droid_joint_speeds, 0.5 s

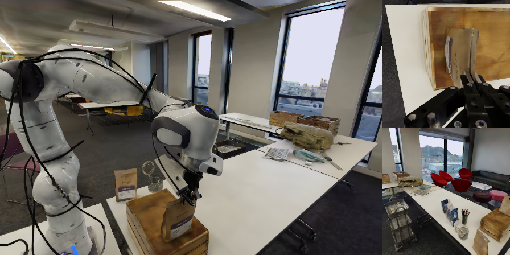R joints -12 -11 -33 -129 7 108 -45, 332 -284 311, 0 29 -96, 2 96 29, 4. Camera 14 -739 717, 58 77 -26, 80 -59 3

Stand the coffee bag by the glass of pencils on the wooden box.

[-0.01, 0.00, 0.01, 0.00, 0.00, 0.00, 0.00, 1.00]
